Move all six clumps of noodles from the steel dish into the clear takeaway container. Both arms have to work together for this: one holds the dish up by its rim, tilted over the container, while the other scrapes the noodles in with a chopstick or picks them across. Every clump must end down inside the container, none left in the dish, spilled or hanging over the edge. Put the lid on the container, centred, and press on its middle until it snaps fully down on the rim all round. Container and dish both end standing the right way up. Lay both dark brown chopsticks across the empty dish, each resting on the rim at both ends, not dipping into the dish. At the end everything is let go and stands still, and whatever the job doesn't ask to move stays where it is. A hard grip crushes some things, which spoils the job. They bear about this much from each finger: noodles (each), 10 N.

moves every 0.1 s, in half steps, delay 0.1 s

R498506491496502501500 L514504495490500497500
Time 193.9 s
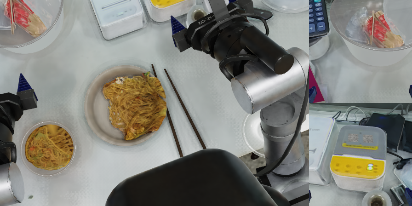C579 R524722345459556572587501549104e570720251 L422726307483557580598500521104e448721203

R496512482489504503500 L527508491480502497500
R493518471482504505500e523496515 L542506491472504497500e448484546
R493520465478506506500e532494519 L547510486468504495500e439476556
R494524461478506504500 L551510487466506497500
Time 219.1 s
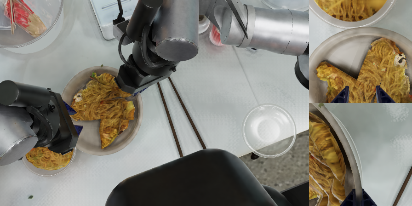C579 R492738301468593483580536548007e575675305 L463732286521597511457499590031e402671230

L512496508501494496495e506514502
L513496506501494496495
L511496507501494496495
L511494507501496496500
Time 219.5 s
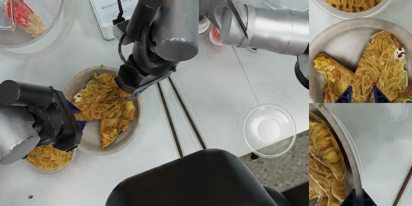C579 R492738301468593483580536548007e575675305 L466731287523597513453499588024e403673231

L511494507501494496500
L509496505
L503498503
hold
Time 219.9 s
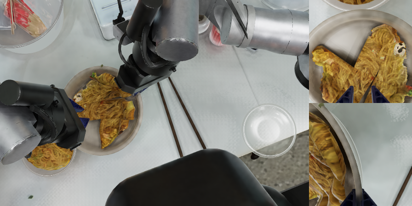C579 R492738301468593483580536548007e575675305 L467730288524596514451500587022e403673231

hold
hold
L506502500499490498535
L511506499497480497535
L516512496493474496522
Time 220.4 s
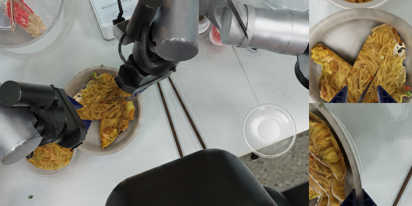C579 R492738301468593483580536548007e575675305 L468731289524596515446501584043e403674231

L518514495491468494500
L518514495489466493500
L519514493489466495500
L516516494491466495500
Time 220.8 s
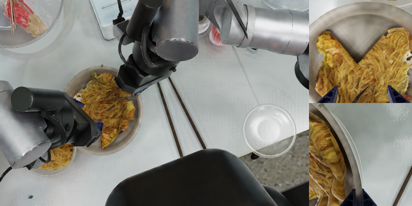C579 R492738301468593483580536548007e575675305 L471733288525596515427509568056e405677232

L517516492491468495500
L519514493489466495500
L519514493491466495500e518530503
L517516492491466494500e516532500
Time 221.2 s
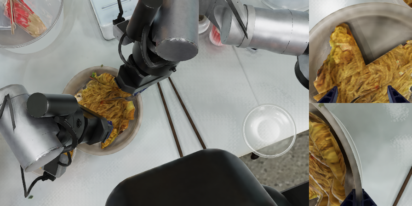C579 R492738301468593483580536548007e575675305 L474736288524596514412515545056e407680233

L519514493489466493500
L516512496491466495500
L518514495491466495500
L514518494493478496500
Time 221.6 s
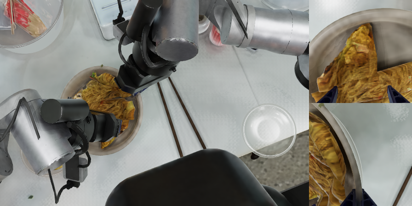C579 R492738301468593483580536548007e575675305 L478738287525596515404522519056e410685234

L511520497497490497500
L508518500498492499500
L507514498e515522498
L504512499e514522495
